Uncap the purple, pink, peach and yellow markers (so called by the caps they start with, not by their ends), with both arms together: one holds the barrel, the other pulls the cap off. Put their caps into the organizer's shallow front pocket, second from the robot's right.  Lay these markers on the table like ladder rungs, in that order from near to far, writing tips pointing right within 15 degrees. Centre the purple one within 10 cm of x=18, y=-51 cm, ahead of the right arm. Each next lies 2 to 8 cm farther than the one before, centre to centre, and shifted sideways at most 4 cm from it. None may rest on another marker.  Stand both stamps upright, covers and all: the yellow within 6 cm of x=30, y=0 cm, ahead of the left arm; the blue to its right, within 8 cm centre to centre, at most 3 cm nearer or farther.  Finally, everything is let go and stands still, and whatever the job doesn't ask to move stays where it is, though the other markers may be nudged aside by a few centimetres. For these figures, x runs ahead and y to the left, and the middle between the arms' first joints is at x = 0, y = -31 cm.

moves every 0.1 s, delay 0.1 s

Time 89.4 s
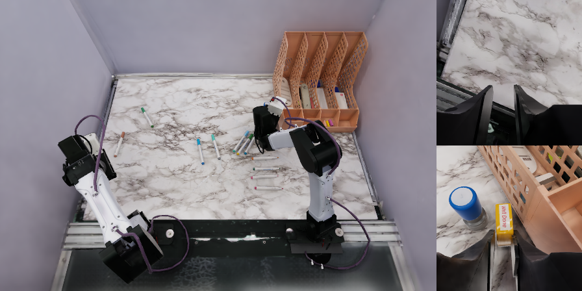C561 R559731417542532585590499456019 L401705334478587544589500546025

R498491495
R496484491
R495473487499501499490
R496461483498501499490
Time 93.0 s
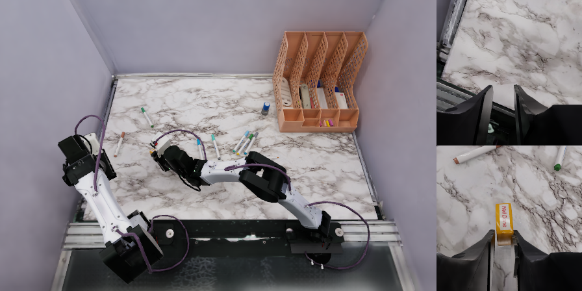C561 R436726365425532558561499579019 L401705334478587544589500546025

R500494499
R500494501
R501494502
R500493502
R500493502
R500493501
R500494501
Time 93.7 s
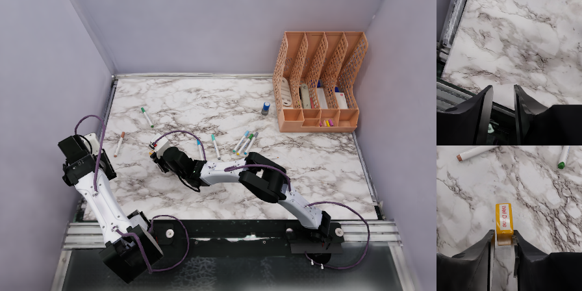C561 R436726364425533557560499580019 L401705334478587544589500546025

R500495501
R500498501
hold
R501501501
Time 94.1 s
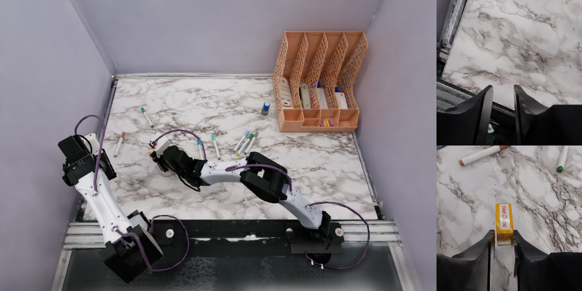C561 R436724364425532557560499580019 L401705334478587544589500546025

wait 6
R500511500
R500520500
R500525500
R500531500
R502537499499500497490
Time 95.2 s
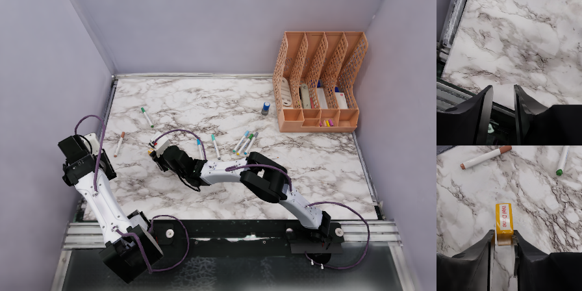C561 R435723364424530558560500580019 L401705334478587544589500546025

R504543498499500495490
R505544497498500494490
R505540497498500494490
R505536498498500494517
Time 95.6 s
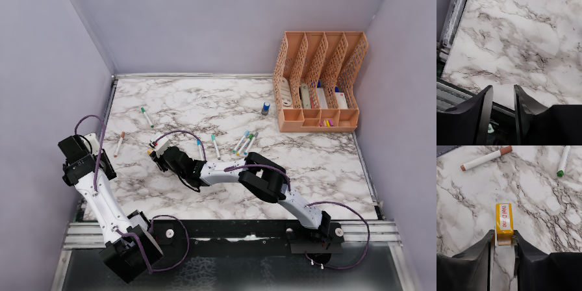C561 R435724365424529558560500580019 L401705334478587544589500546025

R505534498498500495517
R505533498498500495515
R505532498498500495500
R505531498498500495500
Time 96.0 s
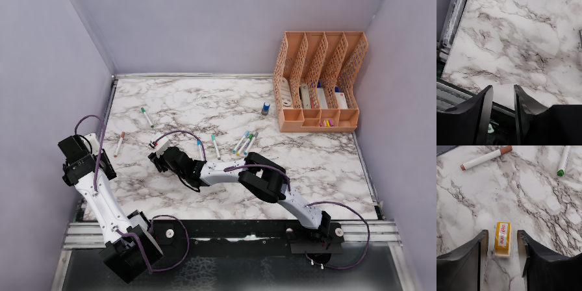C561 R435724365424529558560500580035 L401705334478587544589500546025

R505530497498500495500
R509522494498500495500
R513514492498500495500
R525503489498502493500
R534486487497504493500
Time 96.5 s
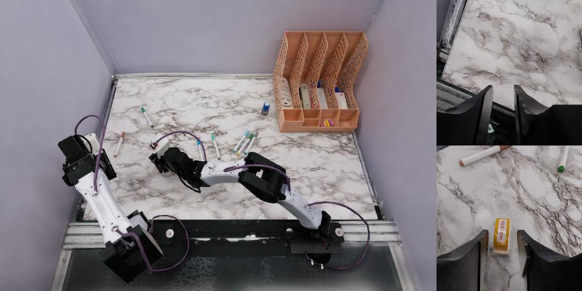C561 R436726364424531558560500580035 L401705334478587544589500546025

R550470497497510494500
R563464507496515496500
R577485522495521493500
R585511534492525490500
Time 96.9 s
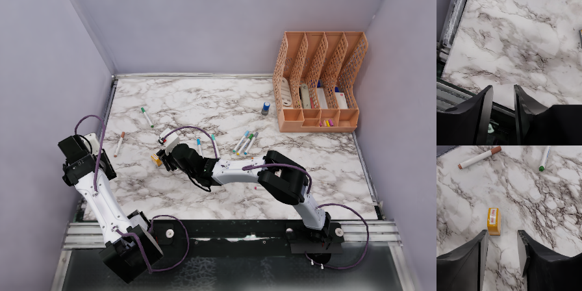C561 R448711362428531561565501576035 L401705334478587544589500546025

R591534547490529486500
R594546549488531484500
R592544545487531485505
R590536540487531487505
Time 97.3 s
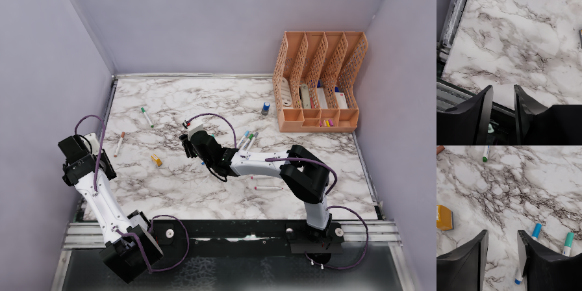C561 R471711375447539575582502557036 L401705334478587544589500546025

R588529539487531490506
R589527538487532490500
R589529537487532491500
R589529536486531491500
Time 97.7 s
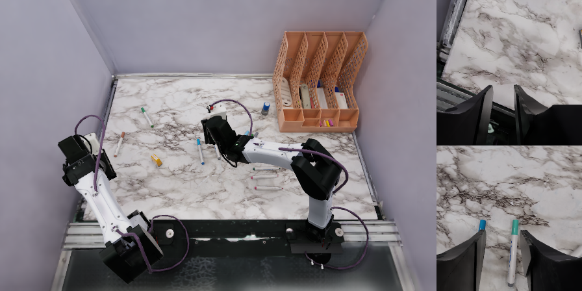C561 R494713389471548583595503531041 L401705334478587544589500546025

R586525537487530492500
R583518539488529494500
R580515541489528495506
R580520541488526495506
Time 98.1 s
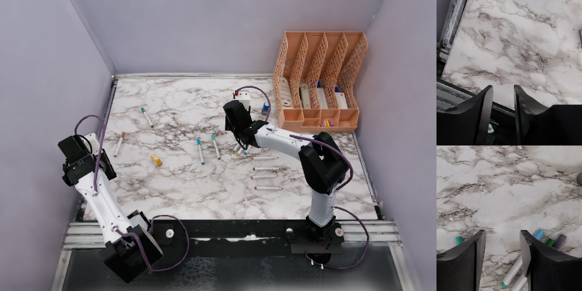C561 R518714403496556583600503503042 L401705334478587544589500546025

R579527539488524494505
R578534537487522494500
R565535528488517494500
R553532523490513495500
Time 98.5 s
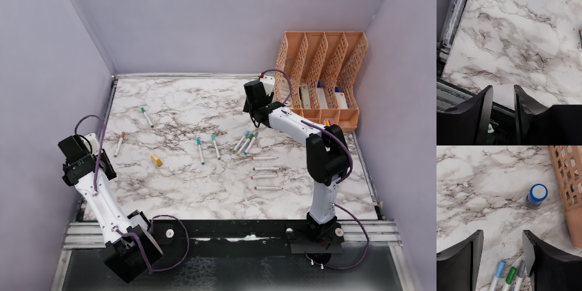C561 R540712418515559579598505478047 L401705334478587544589500546025

R531529510491507496500
R515528502492504496500
R506529496492501496500
R503529495492501496500
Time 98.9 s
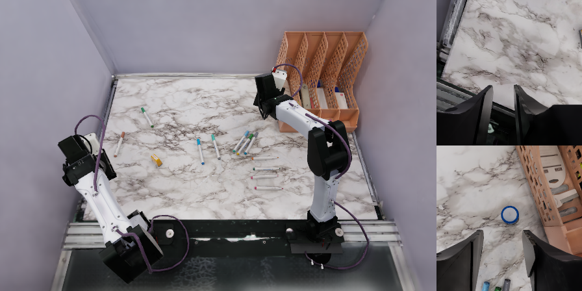C561 R550713423522560577595504470047 L401705334478587544589500546025

R503529496492501496500
R503529495492501496500
R504526495492500496500
R504518495495500497500
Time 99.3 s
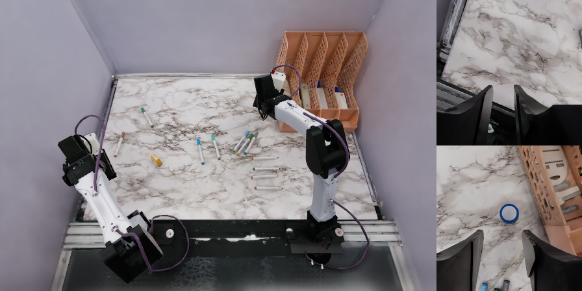C561 R550717423523563575595502470047 L401705334478587544589500546025

R503505498
R502499500
R502498500
R502498500
R502498500
R502498500
R501498500
R501498500
R501499500
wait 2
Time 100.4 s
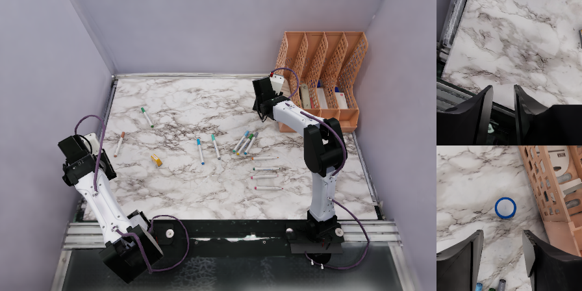C561 R551720422524565572595499470047 L401705334478587544589500546025

R501498501
R501497501
R501497501
R501497501
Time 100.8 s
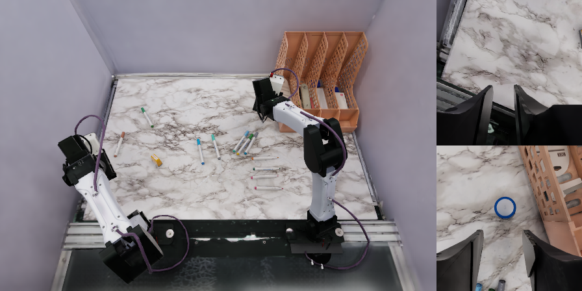C561 R551721422524565572595499470047 L401705334478587544589500546025

R501497500
R505506509
R508514518
R510521524
R508529527
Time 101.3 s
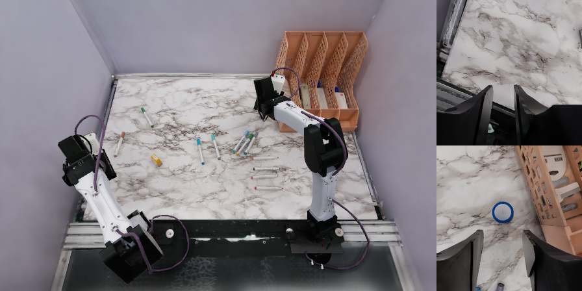C561 R553721424525564573595499469047 L401705334478587544589500546025

R502530524
R497525521
R494515516500498502500
R493507514501498503500
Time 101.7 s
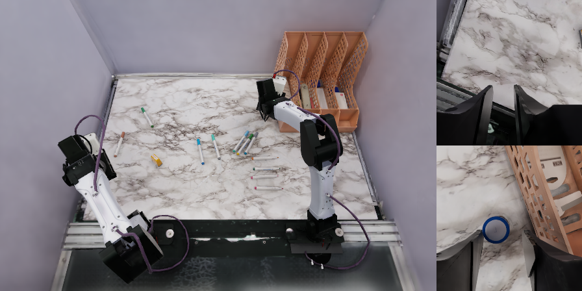C561 R556729428527564571594496467047 L401705334478587544589500546025

R492504511501498503500
R493505509500498503500
R493505508500498503500
R493506508500498503500
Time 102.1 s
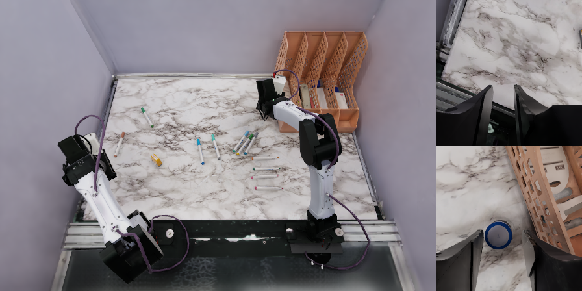C561 R556728429527564572594497467047 L401705334478587544589500546025

R494506506499498502465
R496505503499499501465
R498502501499499501474
R499500499499500500486
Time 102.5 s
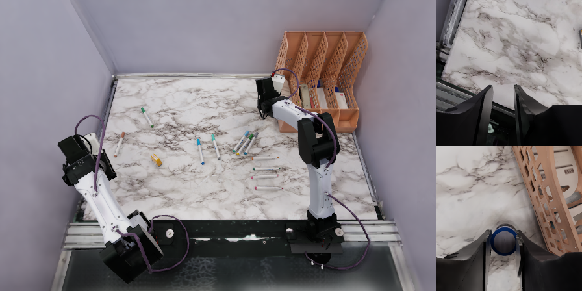C561 R555729432525564573595499469027 L401705334478587544589500546025

R500500498499500500486
R500499498499500500486
R500489494
R499479491
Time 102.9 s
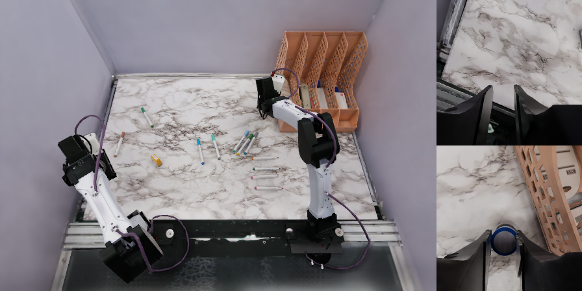C561 R554729432524564573595500469027 L401705334478587544589500546025

R490463482499499499490
R480448473499497499490
R458443463501490500490
R437442459504484501490
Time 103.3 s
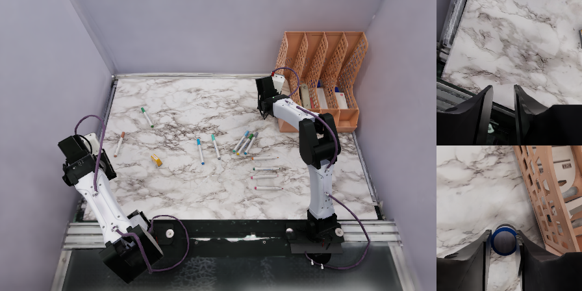C561 R553726428524567571596497471027 L401705334478587544589500546025

R423456454504479502490
R421478448501475500490
R427496444497473498490
R430501446497472497490
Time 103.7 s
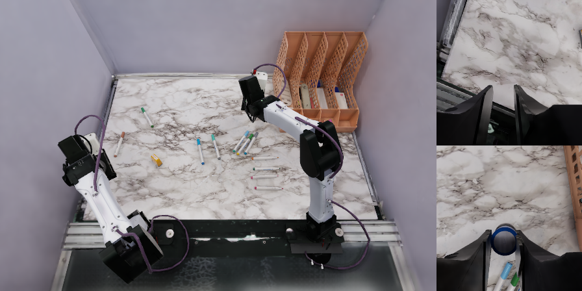C561 R530714418506564577600501491027 L401705334478587544589500546025

R429495449499470498490
R427488450502469500490
R427485450502468501490
R427485450502468501490
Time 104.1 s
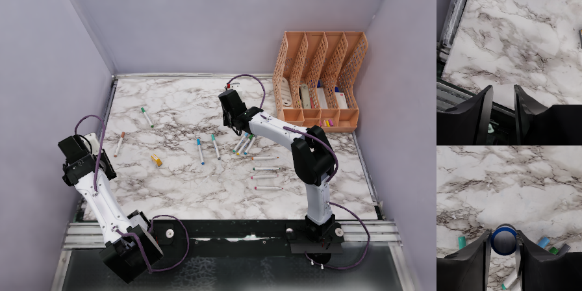C561 R508717404486567573598498520027 L401705334478587544589500546025

R428486450502469501490
R428486451502469501490
R426485454502470502490
R425489455502471501490
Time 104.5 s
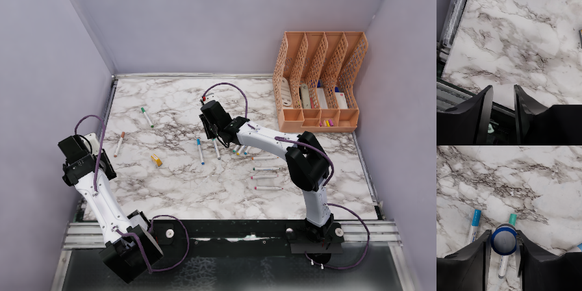C561 R487715390465567565588499548027 L401705334478587544589500546025

R424496456502474501490
R424500455502476501490
R429509456501480501490
R434516459501484501490
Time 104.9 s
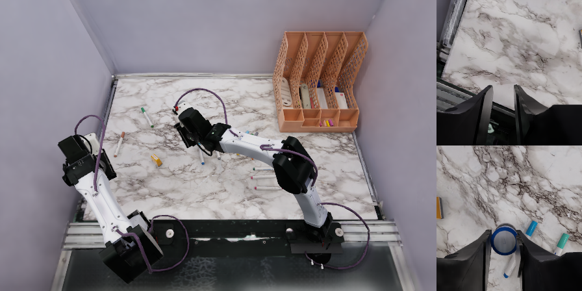C561 R463713379447563556573500569027 L401705334478587544589500546025

R453525465500489499490
R468531471499493497490
R484521480499496498490
R490505490
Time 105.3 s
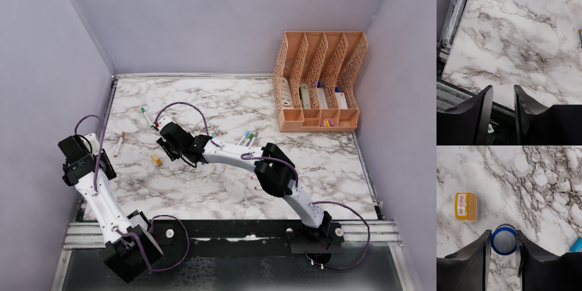C561 R450723369442565549564500576027 L401705334478587544589500546025

R493493495
R493488495502499503490
R493489495502499503490
R493489495502499502490
R494490495
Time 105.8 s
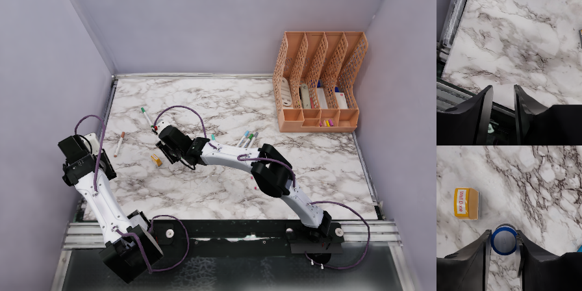C561 R449725369443566548564499577027 L401705334478587544589500546025

R495491496
R497493497
R500495500
R501495502
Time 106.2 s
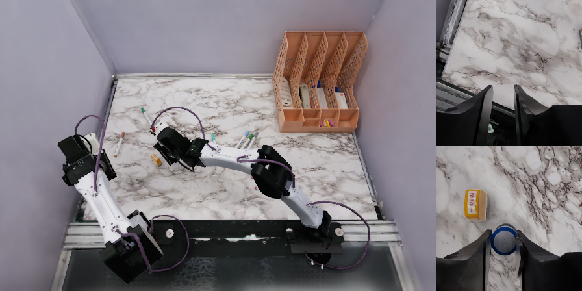C561 R447724367441565548563500578027 L401705334478587544589500546025

R501495503
R501495503
R501495502
R501496502
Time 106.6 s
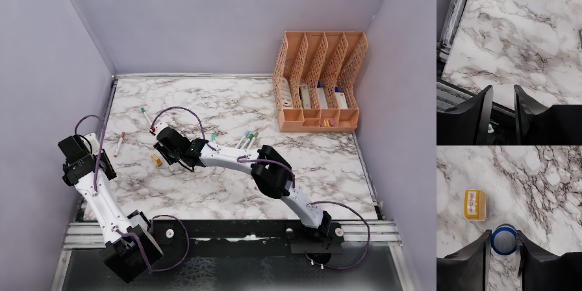C561 R447724367441565548563499578027 L401705334478587544589500546025

R501496501
R501496501
R501497501
R501497501
R501497501
R501497501
R500497500
R500497500
hold
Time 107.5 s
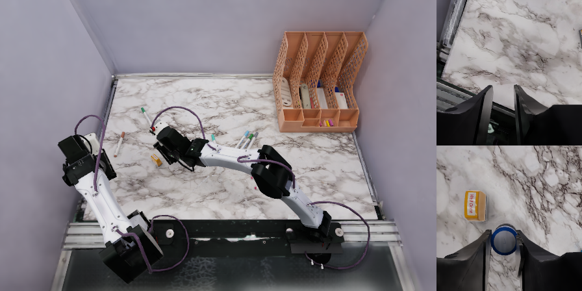C561 R447723367441565549563499578027 L401705334478587544589500546025

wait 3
R500509500
R500517500
R500520500
R500525499
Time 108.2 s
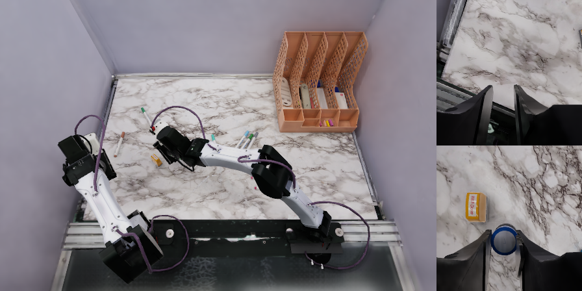C561 R447722367441564549563499578027 L401705334478587544589500546025

R503531498
R504535497498500497490
R506537496497500496490
R507538495497500495490
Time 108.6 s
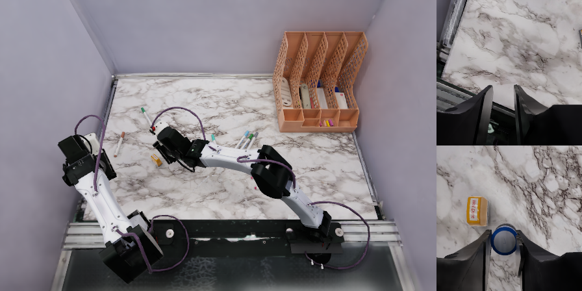C561 R446723368439562550563500577027 L401705334478587544589500546025

R507536495497500495490
R507535495497500495490
R506532496497500495516
R506530496497500495516
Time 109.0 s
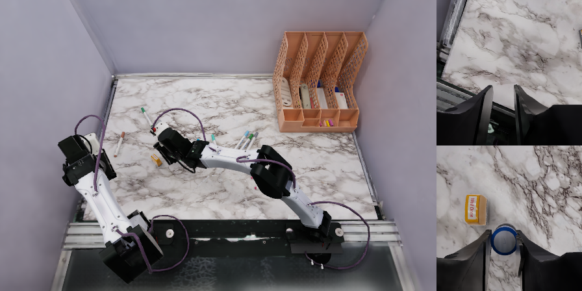C561 R446724368439562550563500577027 L401705334478587544589500546025

R506529496497500495514
R506528496497500495500
R506527496497500495500
R506526497497500495500
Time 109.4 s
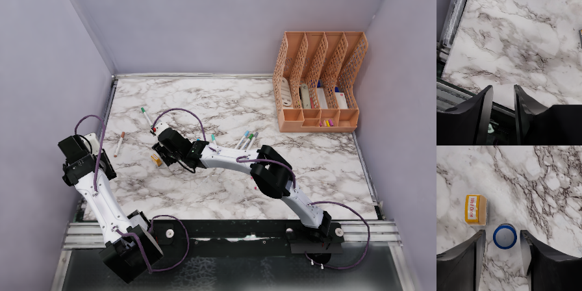C561 R446724368439562550563500577042 L401704334478587544589500546025

R510518493497500495500
R513510490497500495500
R519493485498500496500
R526476482499501497500
R535461474500501499500
R540454467502501501500
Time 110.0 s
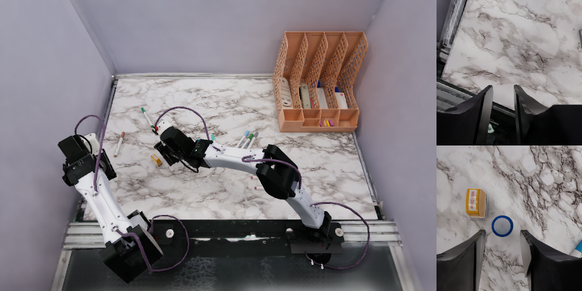C561 R450717366439561550564500577042 L401704334478587544589500546025

R537469465501500500500
R531486468500499499500
R518509480498500496500
R511528488496501494500
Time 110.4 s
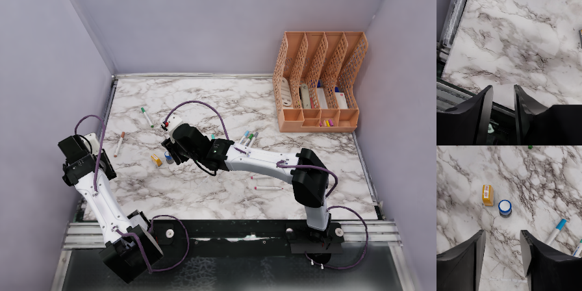C561 R460697358434554553563500578042 L401704334478587544589500546025

R505534493496501493500
R505535493496500493500
R504534493495500493500
R504534493495500493500
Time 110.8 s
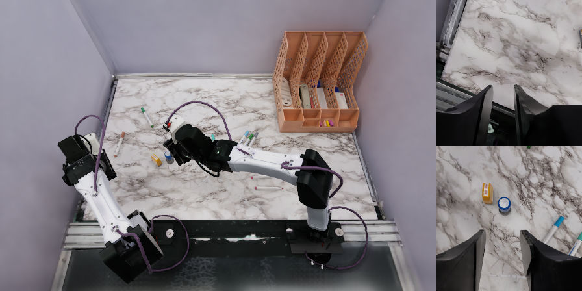C561 R461697357435554554563500577042 L401704334478587544589500546025

R502529493496500494500
R501525495497500495500
R501521496497500496500
R501513499498501497500
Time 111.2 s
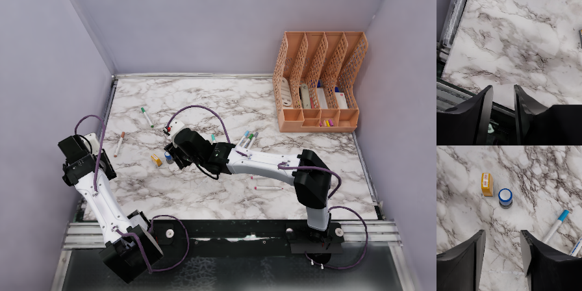C561 R461702355437557552563499578042 L401704334478587544589500546025

R501504501
R501497502
R500495502
R500495502
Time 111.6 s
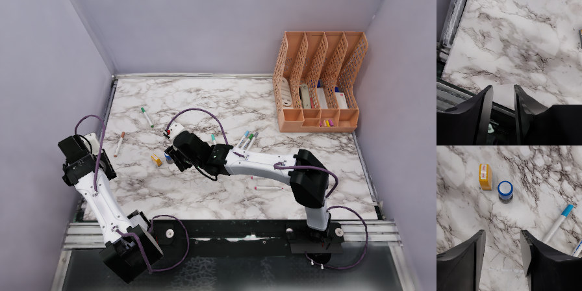C561 R462706355438560551563499577042 L401704334478587544589500546025

R499495502
R499495502
R499495502
R499495502
R499495501
R499495501
R499495502
R499495501
R499495501
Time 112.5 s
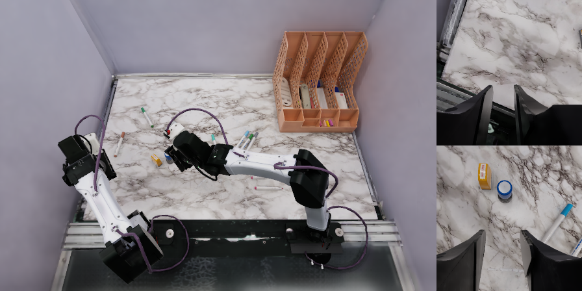C561 R462706355439560551564499577042 L401704334478587544589500546025

R499497500
R500498501
hold
hold
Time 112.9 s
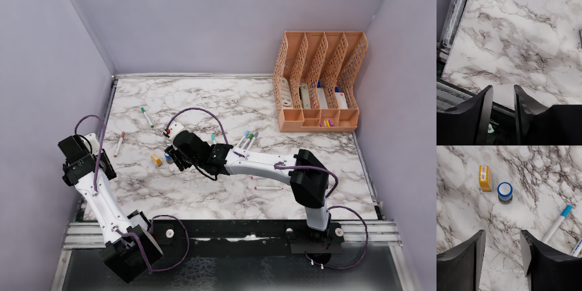C561 R462705355438560552564499577042 L401704334478587544589500546025

hold
hold
hold
hold
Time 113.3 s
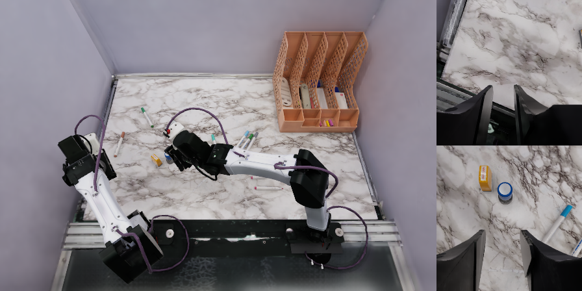C561 R462705355438560552564499577042 L401704334478587544589500546025

done
